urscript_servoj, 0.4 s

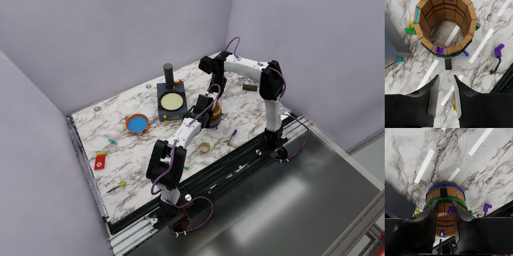R joints 18 112 100 -75 14 69, 361 -188 118, 12 -19 -97, -78 -63 3, 28. L joints -55 94 67 -19 0 0, 253 -41 123, 41 -57 -71, -81 -59 0, 28. Camera -183 311 940, 45 -29 -85, -54 -84 0
servoj([0.3190, 1.9597, 1.7518, -1.3044, 0.2356, 1.2071]) # right
rq_move(169) # right
servoj([-0.9551, 1.6324, 1.1671, -0.3297, -0.0033, -0.0065]) # left
rq_move(170) # left

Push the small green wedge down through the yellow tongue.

servoj([0.3351, 1.9400, 1.7662, -1.3121, 0.2603, 1.2160]) # right
rq_move(168) # right
servoj([-0.9551, 1.6324, 1.1660, -0.3297, -0.0038, -0.0065]) # left
rq_move(167) # left
